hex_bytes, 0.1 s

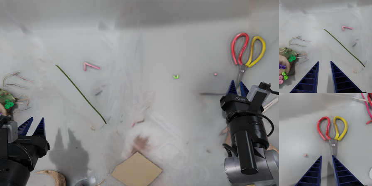R 334 721 -46, 15 68 72, 98 0 -20, 26. L -270 621 -141, 4 82 57, 100 0 -7, 29. Camera 762, 2 99 -11, 100 -2 0

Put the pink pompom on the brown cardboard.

80476D82481F6B67E5BBB800800800800800800B57
